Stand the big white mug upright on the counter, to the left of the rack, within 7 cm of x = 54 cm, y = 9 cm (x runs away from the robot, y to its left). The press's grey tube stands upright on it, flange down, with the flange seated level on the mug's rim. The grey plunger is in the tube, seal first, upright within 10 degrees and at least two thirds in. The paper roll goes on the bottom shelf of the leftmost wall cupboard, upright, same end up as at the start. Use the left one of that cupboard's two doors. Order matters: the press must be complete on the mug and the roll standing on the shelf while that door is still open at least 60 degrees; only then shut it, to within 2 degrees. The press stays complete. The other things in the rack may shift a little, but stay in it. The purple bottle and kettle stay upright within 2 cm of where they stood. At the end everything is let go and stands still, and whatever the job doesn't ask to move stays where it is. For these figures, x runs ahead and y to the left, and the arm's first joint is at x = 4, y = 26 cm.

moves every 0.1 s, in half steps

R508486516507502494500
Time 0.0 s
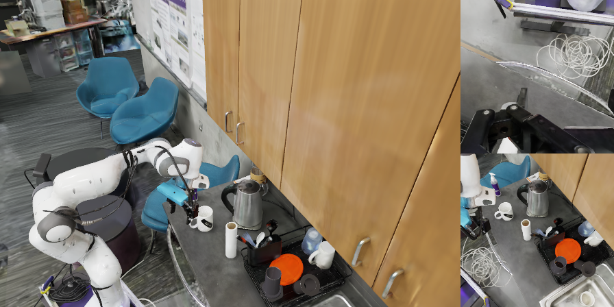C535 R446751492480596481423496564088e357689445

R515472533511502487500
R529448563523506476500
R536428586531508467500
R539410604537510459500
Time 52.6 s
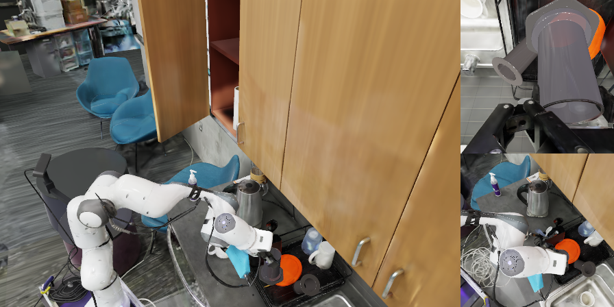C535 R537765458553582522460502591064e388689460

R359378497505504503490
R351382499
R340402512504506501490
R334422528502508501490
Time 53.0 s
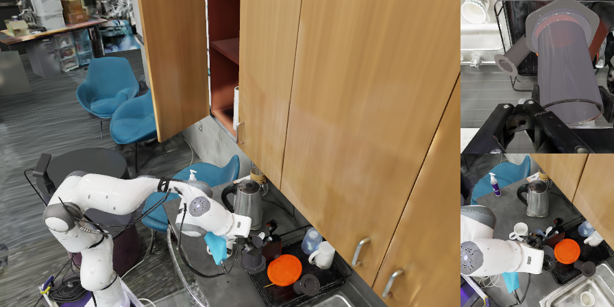C535 R517747457554581521462501593064e365687455

R331466558502510501490
R332500578500510502490
R349534595500512502490
R363556601500514502490
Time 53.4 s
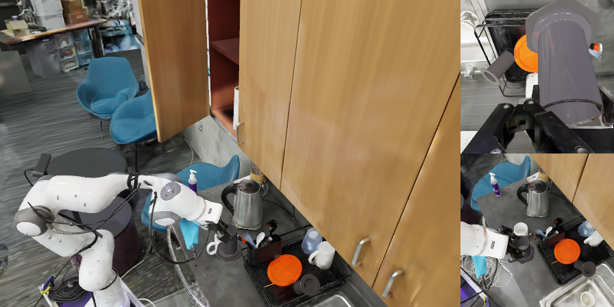C535 R494746470554582519466500594064e342692455

R395566605502518500490
R423566609501520496490
R460564609500520494490
R489560610500520494490
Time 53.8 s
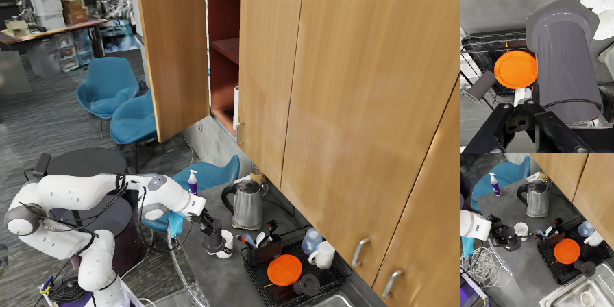C535 R482757489555582514474500597064e331696459

R518556609501520496490
R537552610501520498490
R554552612501518498490
R563552618504516499490
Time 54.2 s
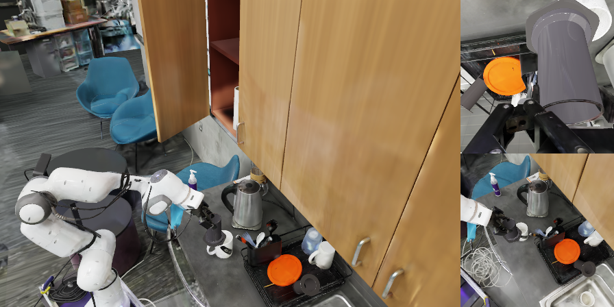C535 R482767504557582507484502599064e335694467

R567548617504516501490
R569544615506514500490
R557544586506510500490
R548544560508504500490
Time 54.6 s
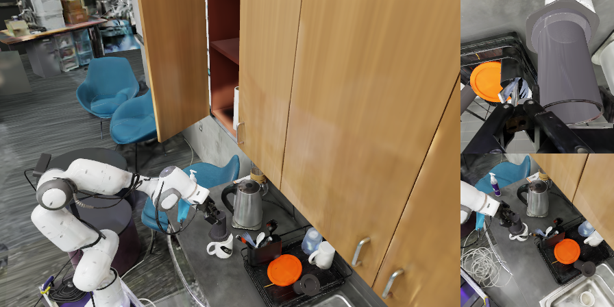C535 R487776518558582502491503600064e346691476

R536536536508502500490
R531528523508500500490
R526512520508500498490
R521500519506500499490
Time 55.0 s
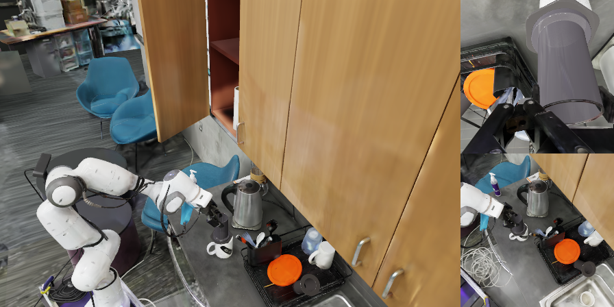C535 R489782519557582503492502600064e352690478

R519492518506500499490
R517488516505500497490
R517486516505500497490
R517486516505500497490
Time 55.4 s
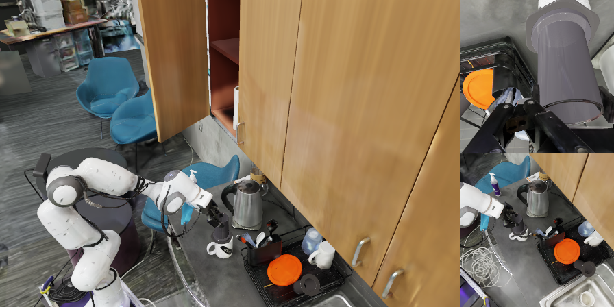C535 R489782520558582503492502600064e352690478

R516488514
R513492511
R510496508
R505500503
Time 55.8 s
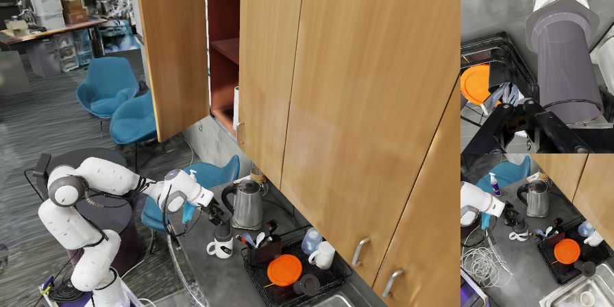C535 R491781521558581505492500600064e354690478

hold
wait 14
R496504499
R492510500
R492512500
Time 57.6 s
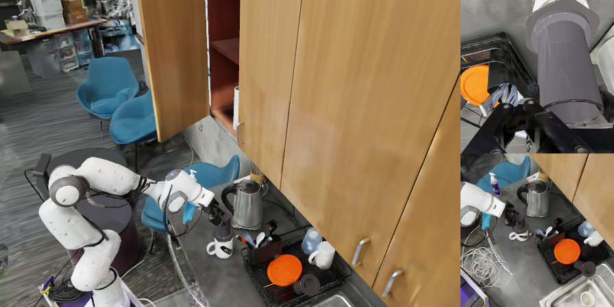C535 R491781521558581505492500600064e354690478

R492516500
R492518502
R494516501
R496518501
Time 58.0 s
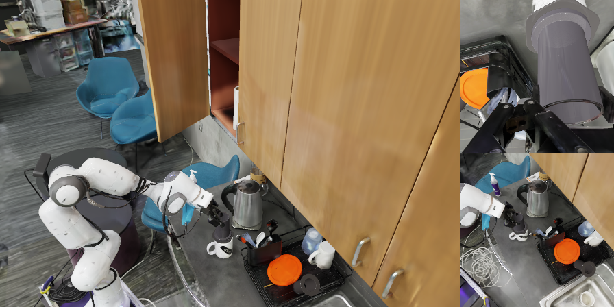C535 R490783521558581505491500600064e354690478

R498520500
R500518500
R502520501
R504522501
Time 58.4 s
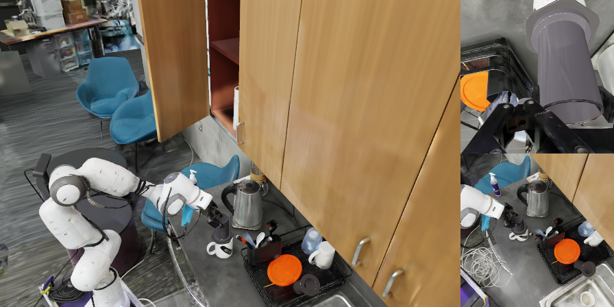C535 R489785521558581504491501600064e354690479

R504520501
R505518503
R503514503
R503512505
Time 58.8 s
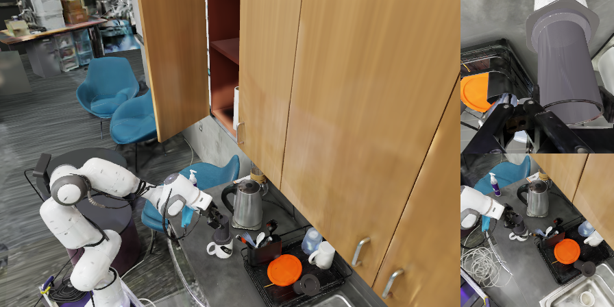C535 R489786521559581504491501600064e355690479

R503510505
R503510505
R505510503
R505506503
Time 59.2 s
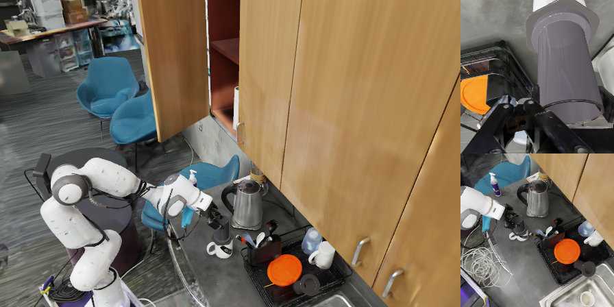C535 R490787521558581504492500600064e356690479

R504502501
R500502502
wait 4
R503500503
R507496504
R509500504
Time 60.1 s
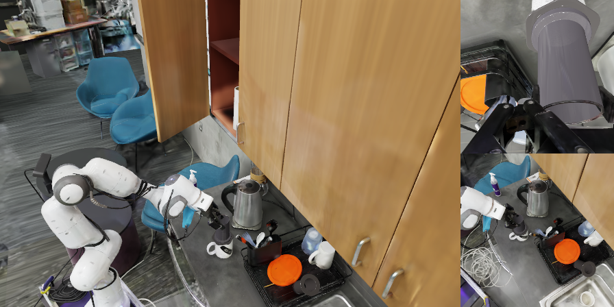C535 R490787522558581505491500600064e357690479

R509502502
R506502500
R504502499
hold
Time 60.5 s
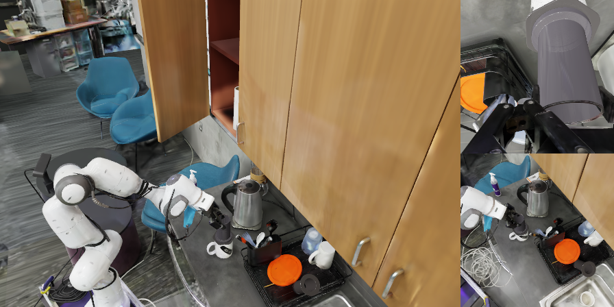C535 R491787522558581505491500600064e358690480

hold
hold
R500502498500500502514
R500502498500500502511
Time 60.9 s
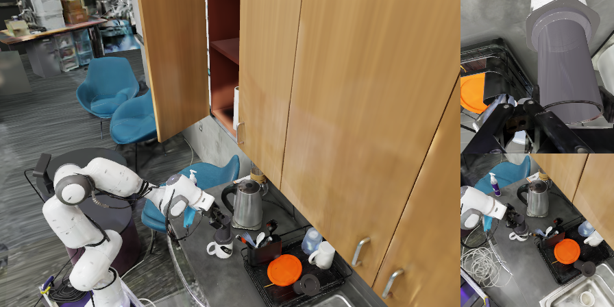C535 R492787522558581505492500600064e358690480

R500502498500500502511
R500500498500500500506
R500496498
R501492498
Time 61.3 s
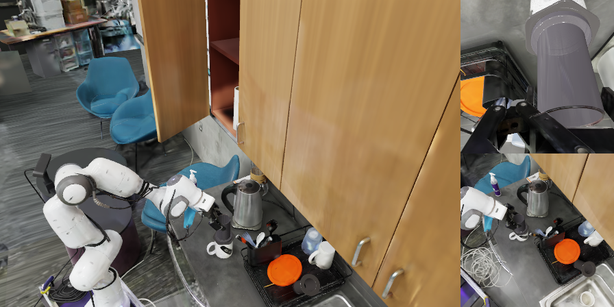C535 R491788522557582505492499600075e359689479

R501492498
R501492498
R500494498
R500494498
R500496498
R495472497
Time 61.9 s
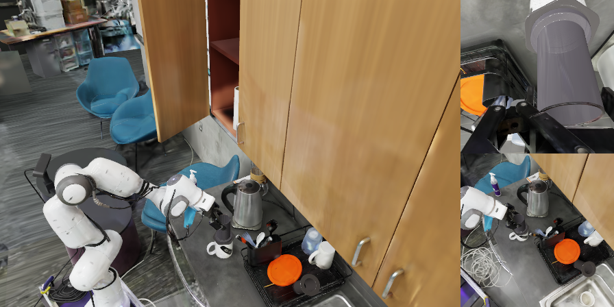C535 R492787522558581505492499600075e358689479

R489450497
R483414496
R475388498
R506400466504502507500
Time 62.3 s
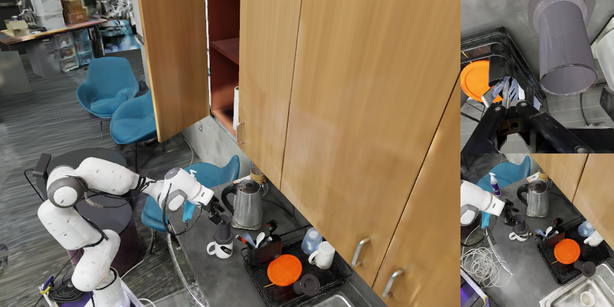C535 R492775521560580505493499600075e353690476

R540422430509506512500
R576464396515508517500
R602496383518510522500
R615522386521508524505
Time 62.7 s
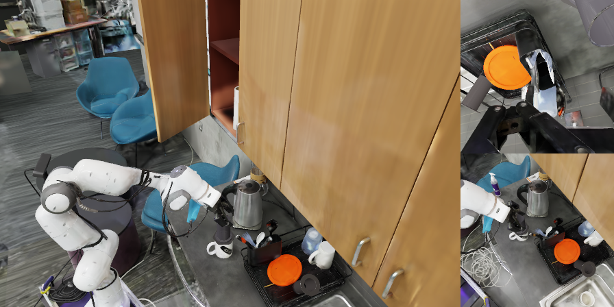C535 R500765506558581505500493600075e352689472

R623534394522508523505
R628540397522506523513
R630544396522506521508
R630546396522506521507
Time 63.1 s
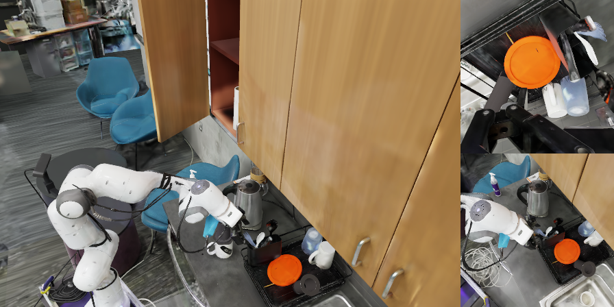C535 R516767487552585510508483598089e370687467

R632548394521506519500
R634548393521506519500
R636548393521506519500
R636546395523506519500
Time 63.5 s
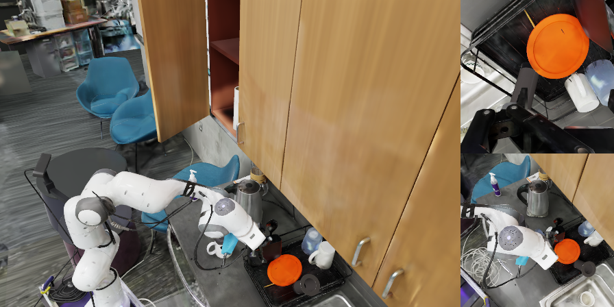C535 R535771465546587515518474595088e391690461

R639546398525508518500
R640542402530510519500
R641540404532510521500
R632552427529508517500
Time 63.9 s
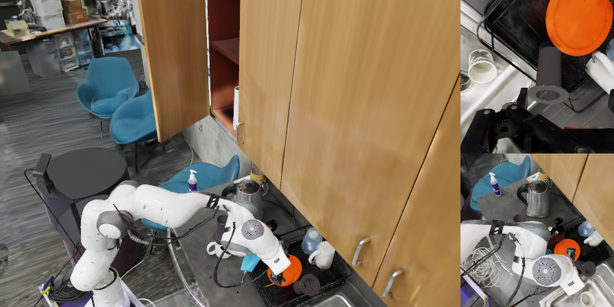C535 R550774450541589521527466590088e407697455

R625564449525506516500
R604578486518502512500
R584584514513500509500
R558566524510500506500
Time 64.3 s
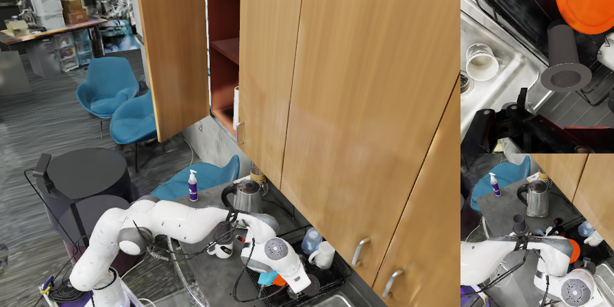C535 R565782441537589527532461586088e424709449

R534546526509500504500
R519526524507500504500
R511516520507500504500
R507516519507500504500
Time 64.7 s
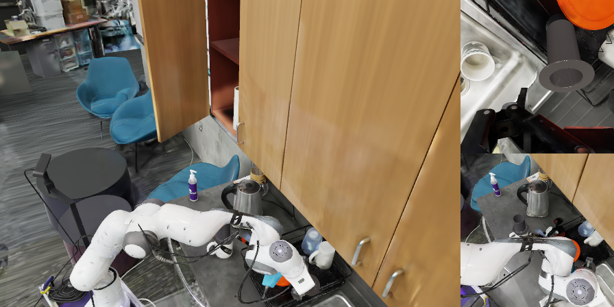C535 R568784442537589527532460586088e427712449

R505520519507500504500
R504522517505500503500
R503518512
R501510506
